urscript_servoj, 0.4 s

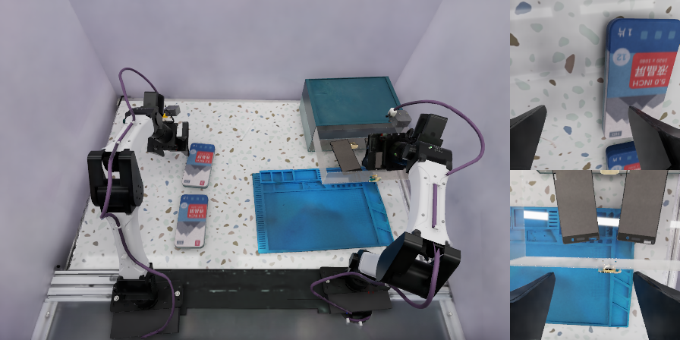R joints -26 72 68 -48 -20 -20, 295 -392 219, 67 6 -74, 4 -100 -5, 85. L joints -4 124 101 -47 9 2, 465 244 73, 33 -19 -92, -16 -98 15, 86. Camera -158 30 957, 51 -6 -86, -8 -100 2
servoj([-0.4490, 1.2545, 1.1842, -0.8437, -0.3530, -0.3426]) # right
rq_move(3) # right
servoj([-0.0732, 2.1632, 1.7658, -0.8136, 0.1625, 0.0302]) # left
rq_move(0) # left

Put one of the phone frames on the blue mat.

servoj([-0.1686, 1.8181, 1.8014, -1.1520, -0.1126, -0.2669]) # right
rq_move(0) # right
